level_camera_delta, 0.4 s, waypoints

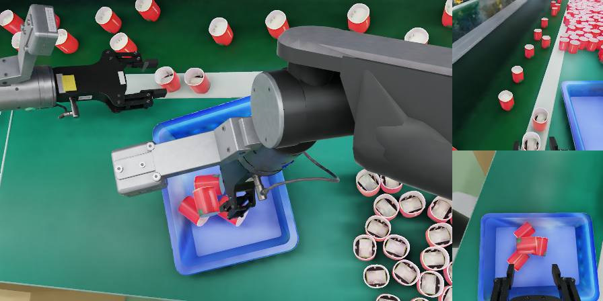R -168 610 125, -48 87 -5, -18 -5 98, 53. L -289 655 295, 79 57 22, 26 0 -96, 44. Camera 707, -25 93 25, 97 26 0

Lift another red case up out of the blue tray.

R486511489500493502499 L466467493501500500501
